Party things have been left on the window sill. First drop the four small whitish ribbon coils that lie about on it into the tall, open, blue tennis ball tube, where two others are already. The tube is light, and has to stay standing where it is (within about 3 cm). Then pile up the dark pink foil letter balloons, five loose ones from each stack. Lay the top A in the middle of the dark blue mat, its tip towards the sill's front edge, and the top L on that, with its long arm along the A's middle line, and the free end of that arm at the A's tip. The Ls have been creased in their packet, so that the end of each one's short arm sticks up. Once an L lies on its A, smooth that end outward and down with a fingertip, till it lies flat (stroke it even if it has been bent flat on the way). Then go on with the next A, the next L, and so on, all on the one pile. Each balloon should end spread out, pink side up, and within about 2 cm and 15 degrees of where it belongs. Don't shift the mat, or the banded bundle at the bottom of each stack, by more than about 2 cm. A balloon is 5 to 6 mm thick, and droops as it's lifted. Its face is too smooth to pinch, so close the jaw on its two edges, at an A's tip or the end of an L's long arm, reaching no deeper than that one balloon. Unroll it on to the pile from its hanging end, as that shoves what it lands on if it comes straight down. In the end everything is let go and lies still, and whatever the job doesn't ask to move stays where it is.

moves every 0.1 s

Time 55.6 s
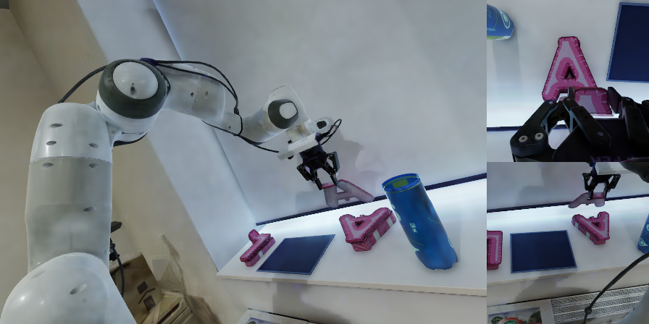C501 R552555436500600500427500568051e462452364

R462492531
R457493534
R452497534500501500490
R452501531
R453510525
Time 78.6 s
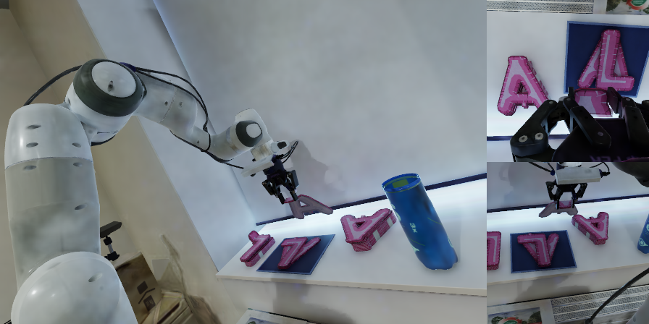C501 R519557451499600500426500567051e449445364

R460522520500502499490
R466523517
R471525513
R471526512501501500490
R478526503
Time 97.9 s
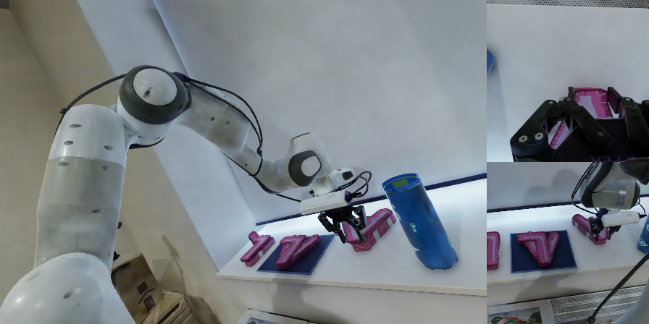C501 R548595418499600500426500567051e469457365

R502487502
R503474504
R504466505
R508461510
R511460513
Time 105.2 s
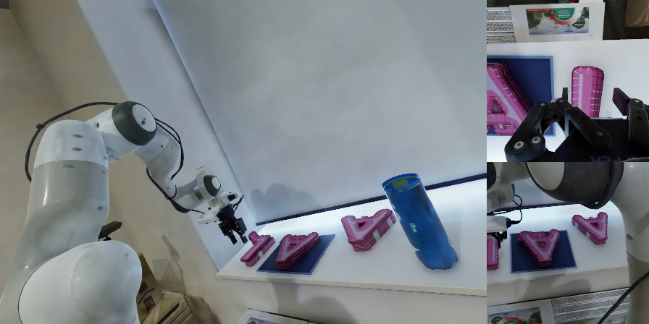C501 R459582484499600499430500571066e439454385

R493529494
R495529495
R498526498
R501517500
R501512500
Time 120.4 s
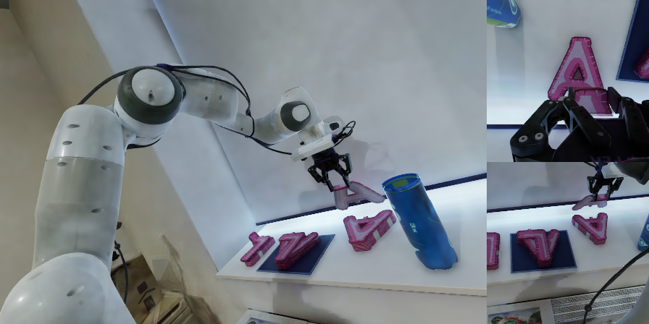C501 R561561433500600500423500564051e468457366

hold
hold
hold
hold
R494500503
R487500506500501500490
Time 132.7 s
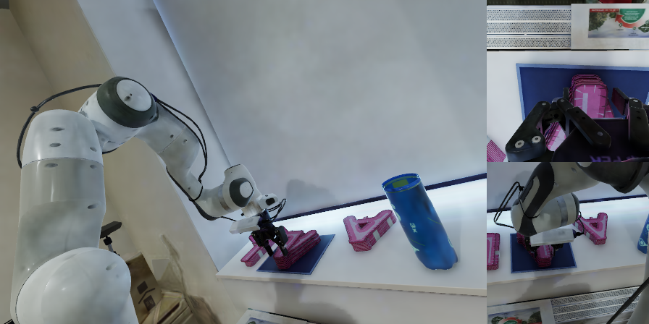C501 R491594448500600500428500569066e448449373

hold
hold
hold
R501492501
R501484501
R507480510500500500460
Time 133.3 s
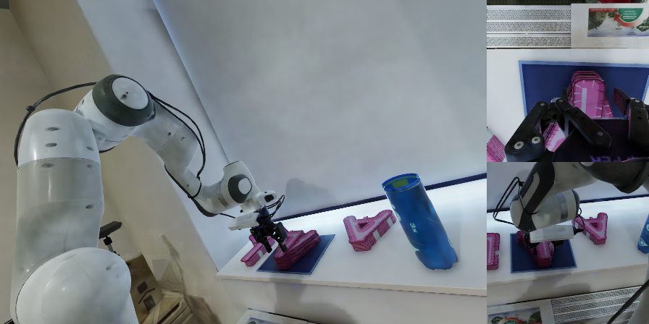C501 R492589449500600500428500569065e448449373

R512482519500500500460
R521487534500500500460
R525488542499500500460
R526492547499500500460
R524496546499500500465
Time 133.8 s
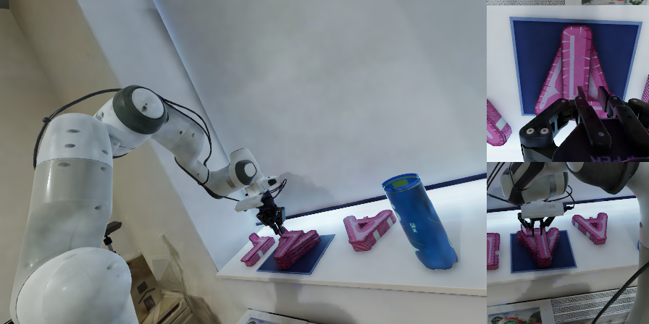C501 R502582468500600501428499569021e451455379

R520504540499500500475
R517508536499500500484
R507510526499500499493
R499510517
R493511509
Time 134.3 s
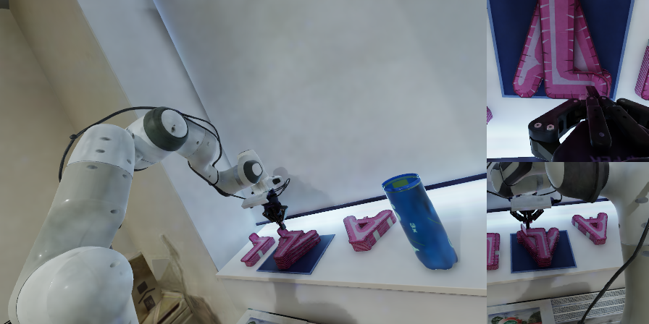C501 R506586482499600500427500569001e456466388

R493512509
R495515509
R494514509
R494509508
R494505508
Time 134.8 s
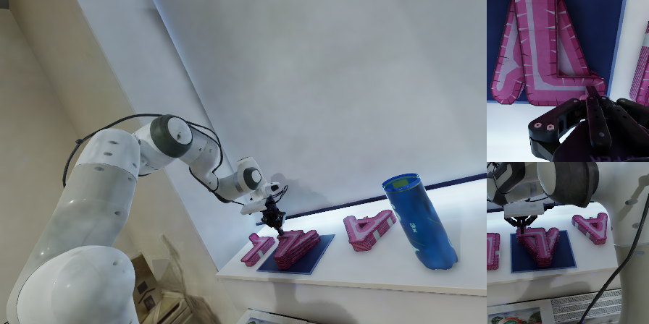C501 R501592486499600500428500569001e455469392

R494502508
R494502508
R496495506
R497490504
R499483502
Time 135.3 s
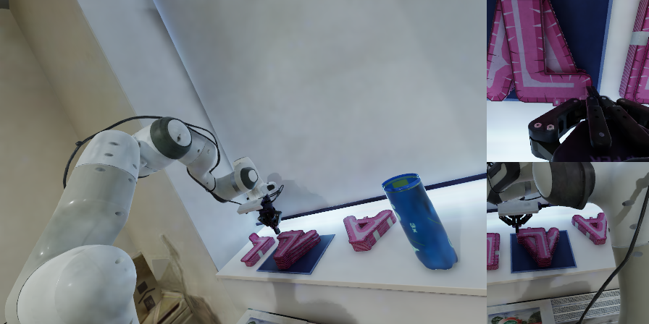C501 R499590489500600500428500569001e454470393

R498480501
R499487500
R499496500
R500503500
R501502500
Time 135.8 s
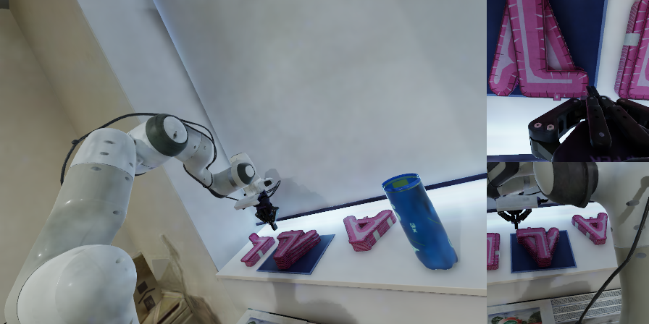C501 R498585489500600499427500569001e453467391

hold
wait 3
R505500494
R509500488
R519498476500500500514
R524497469501499500509
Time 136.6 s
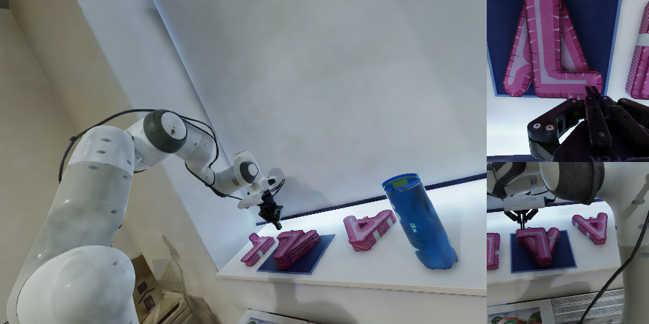C501 R504585483500600499428501569008e454465388

R531496460501499501516
R533497455501499501507
R536497452500499500517
R536496453500499500510
R535496454500499500517
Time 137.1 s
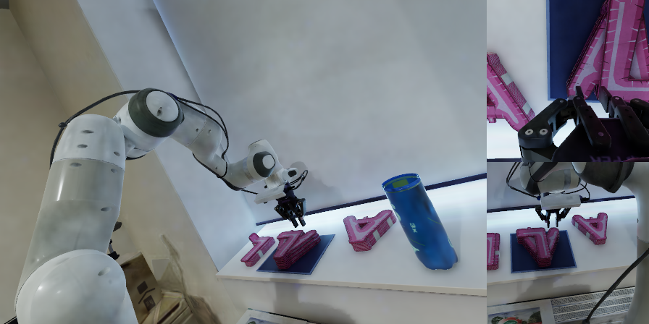C501 R523583460500600499427501568030e459458378

R536496454501499501509
R535497453501499501518
R535497453501499501510
R535496455500499500518
R535496456500499500509
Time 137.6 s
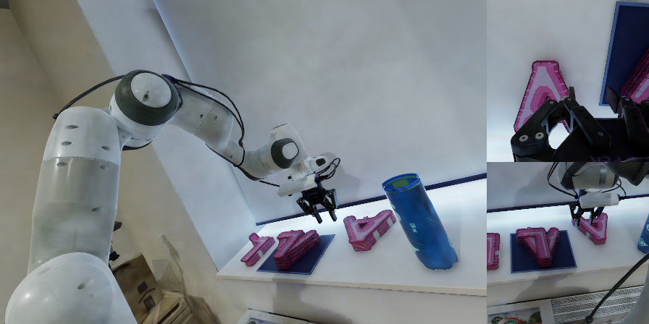C501 R543581435500600500426500567054e464455369

R529497463500500500515
R524497468501500501506
R514498480500499501508
R509498487
R503499496
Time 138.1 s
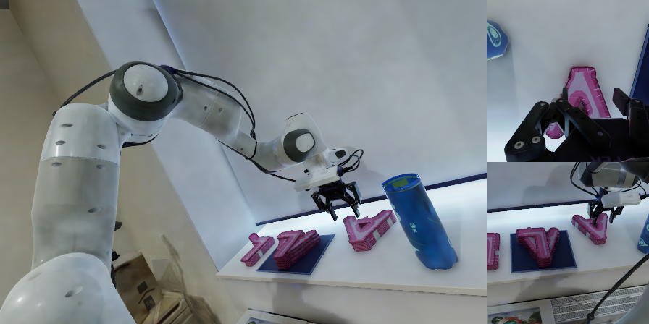C501 R552580423500600500426500567067e467455364

hold
hold
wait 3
R499506499
R497512497
R495523494
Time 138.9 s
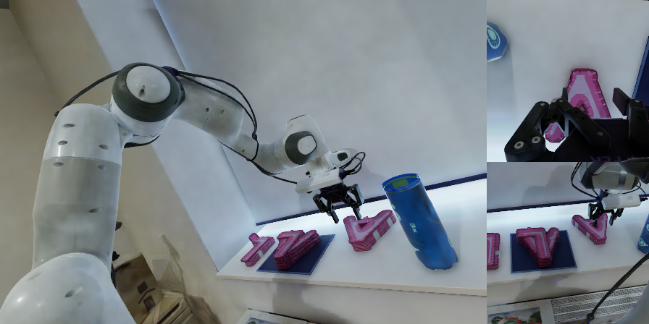C501 R552584422499600499426500567067e468456365

R494529493
R495529495
R498526498
R500517500
R500512500
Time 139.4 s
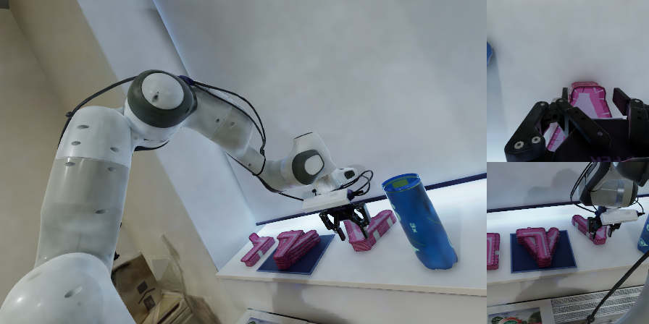C501 R550596420499600499426500567067e471460367

R500506500
R500505500
R501504501501500499460
R501502501501500499460
R500500500500500500460
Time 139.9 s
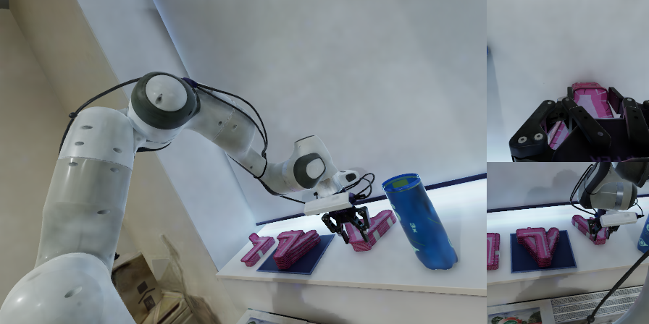C501 R550598420500600500426500567053e472461367

R499500499500500500460
R499500500500500500460
R499500500500500500460
R499500500500500500460
R500492501
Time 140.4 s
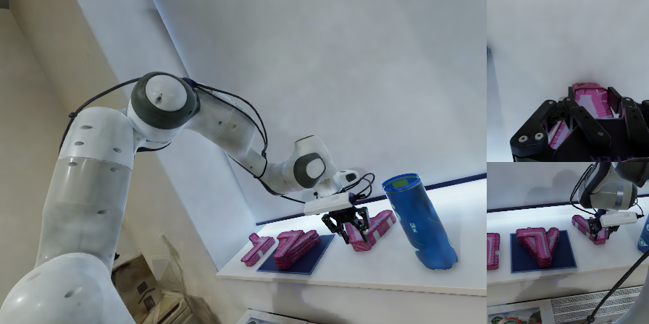C501 R550598420500600500426500567051e472461367

R501485502
R503471504
R505464506
R511459512
R514458516
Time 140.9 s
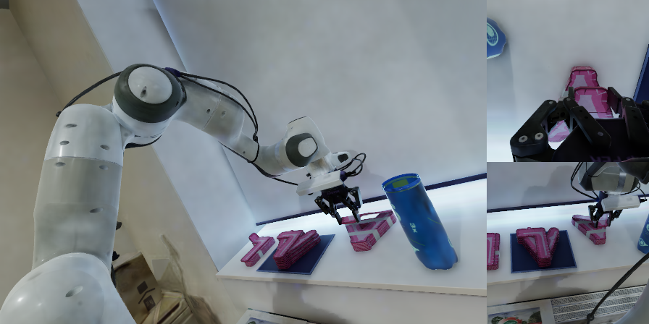C501 R554581424500600500426500567051e468457365

R519461521
R521464523
R519465520
R515465515
R508470508
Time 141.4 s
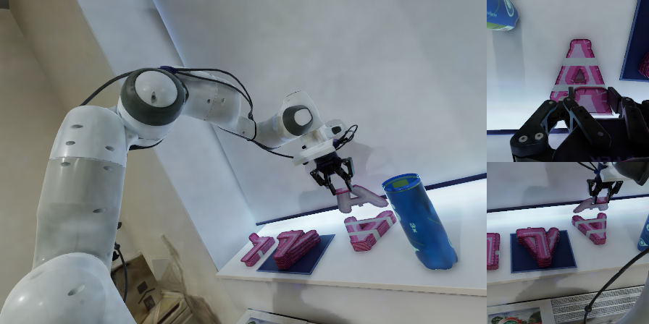C501 R562562433500600500426500567051e469458367

R505477505
R502491502
R501497500
hold
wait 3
R493501503
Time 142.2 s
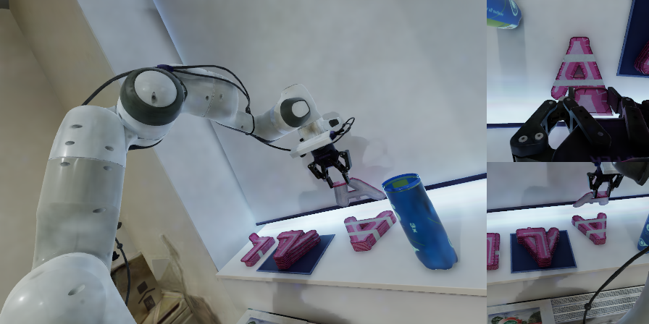C501 R563558434500600500426500567051e468457367

R486501506
R472500512
R464499514
R452500518500501499490
R447501520
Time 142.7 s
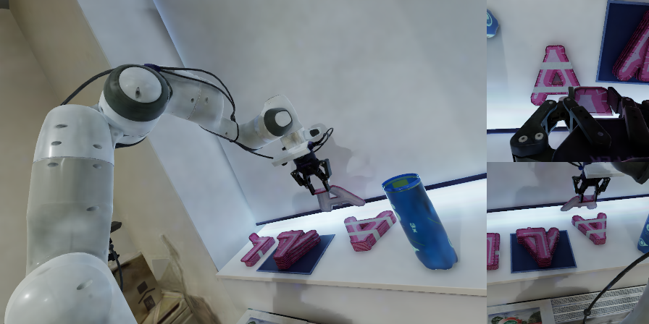C501 R545558442499600500426500567051e460452367

R443501521
R445500521500501500490
R446501521
R445501522500501499490
R448501520
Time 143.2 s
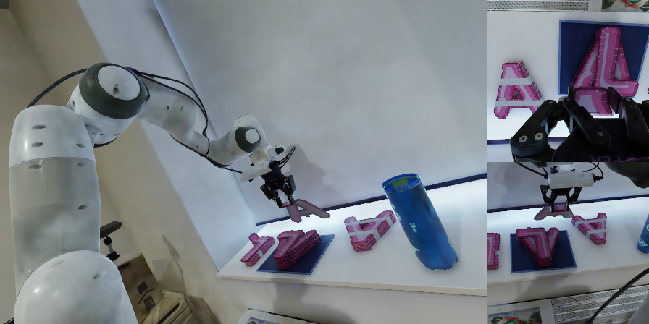C501 R515559454500600500427500568051e449446366

R451500518500501499490
R465504511
R474509506
R484517496
R488521490
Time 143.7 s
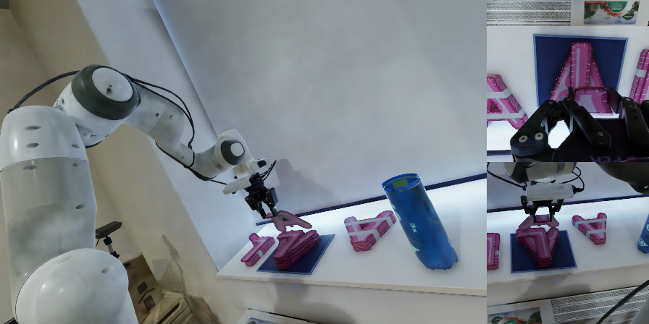C501 R499564457500600500427500569051e444444366

R487524484
R485525483
R485528484
R486530486
R491532489
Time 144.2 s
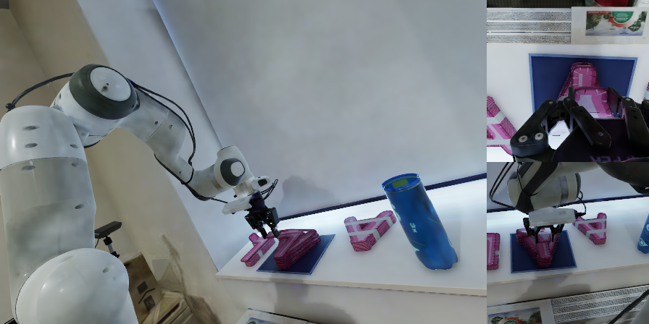C501 R492578449500600500427500569051e444444366

R493533492
R496529496
R498526497
R500518499
R500514499
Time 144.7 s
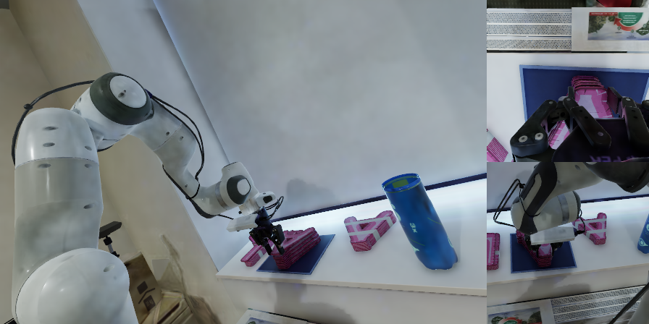C501 R490591447500600500427500569051e447448371

R501506500500501500515
R501501500500501500515
R501499500500500500515
R500499500500500500509
hold
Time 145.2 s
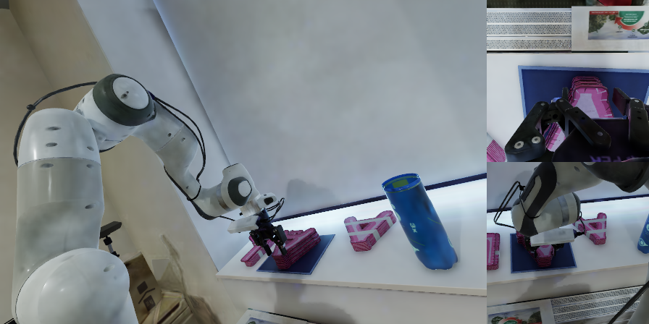C501 R490592447500600500428500569066e447448371

hold
R500492500
R499484501
R493477508
R487477515
R477486529
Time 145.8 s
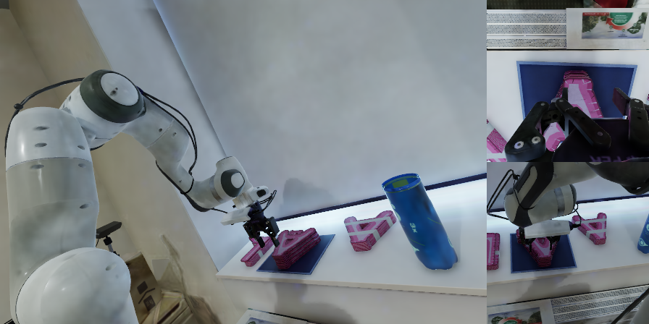C501 R486583452500600500428500569067e444446370

R472494537500502500500
R466500546
R465500549
R466498549499502500500
R467498548
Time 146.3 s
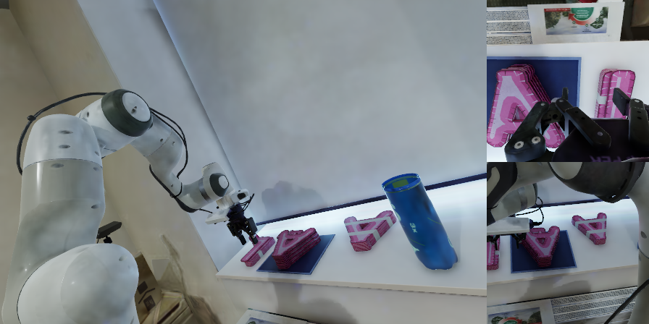C501 R468582475499600500430499571067e441451379

R473499541
R477500535500501499500
R486500522
R490500515
R497500507
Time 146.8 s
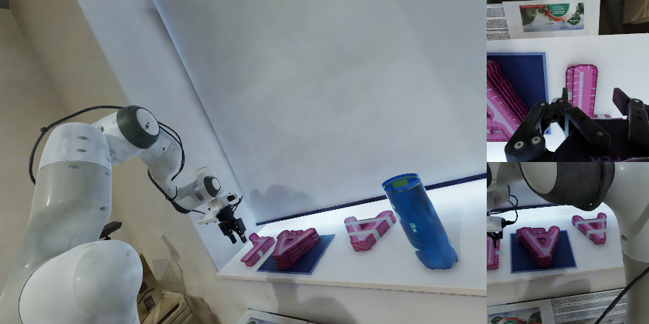C501 R458581489500600500430500572067e439456387

R500500503
hold
hold
hold
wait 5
R499506499
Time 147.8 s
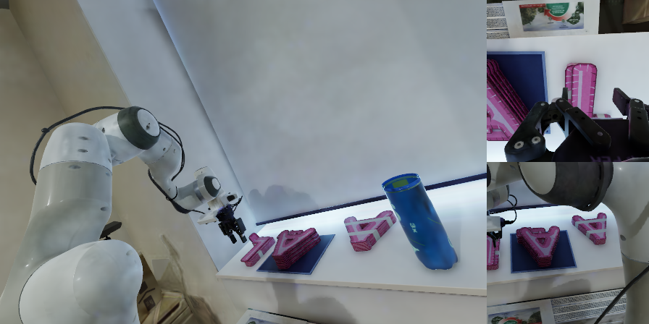C501 R458582489500600500431500572067e439457387

R497512497
R495523495
R493528494
R495529496
R498526498
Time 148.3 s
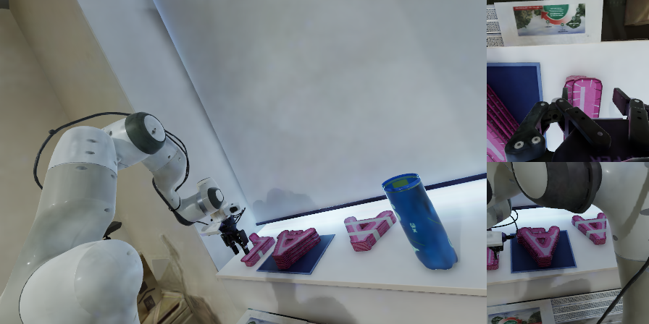C501 R455594486500600500431500572067e440460390

R501517500
R501511501
R501506501
R501506501
R501504501500501500460
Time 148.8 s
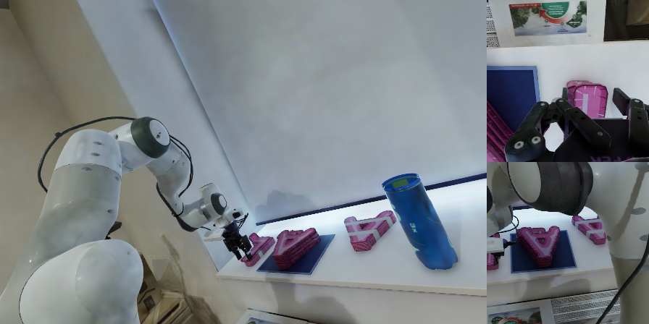C501 R455599486500600500431500572065e440463393

R501502501500501500460
R501499501500500500460
R500500500500500500460
R500500500500500500460
R500500500500500500460
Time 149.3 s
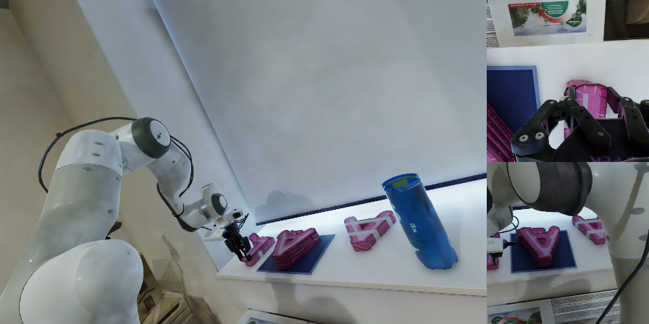C501 R455599486500600500431500573049e440462393

R501493500500500500460
R501487501
R503473502
R504466503
R509460508
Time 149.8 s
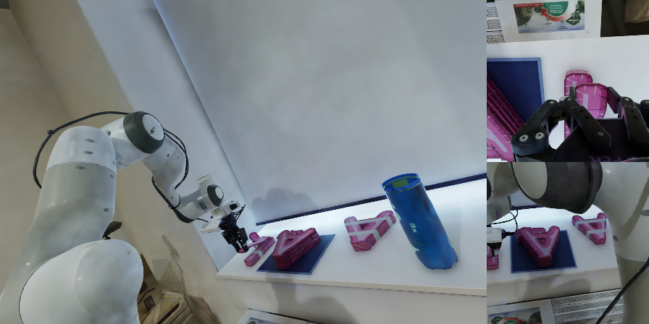C501 R457588488500600501431500573049e439459390

R512459511
R518462516
R520464518
R520465519
R518463518
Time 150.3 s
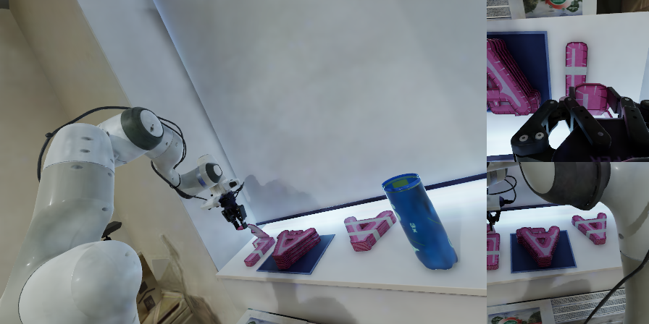C501 R467568497500600501431500573049e440457388

R512463513
R509463509
R506472505
R504479503
R502492501
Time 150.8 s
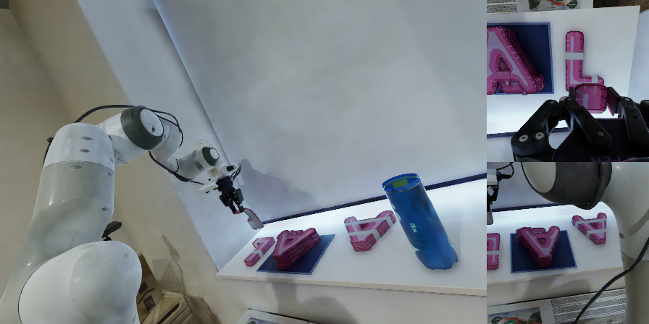C501 R471554501500600500431500573049e441457387

R500498500
hold
hold
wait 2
R506499494
R512499488
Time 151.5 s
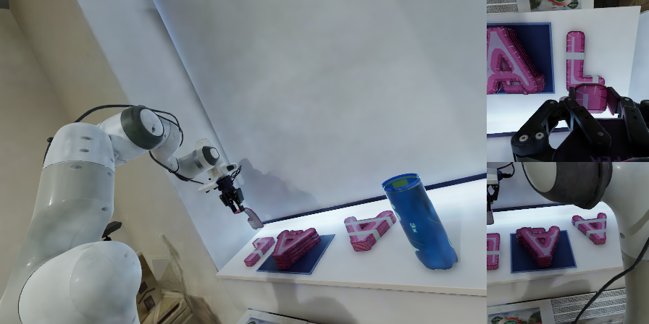C501 R472554499500600500431500573049e441456386

R524500476500499500490
R530500469
R538501459500498500490
R542501455
R543501454
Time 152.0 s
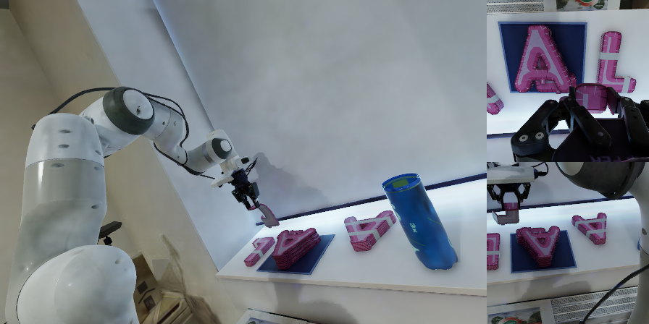C501 R491554481500600499430500571049e444450377

R543501455501498500490
R535502461
R529503466
R512509478
R501513484
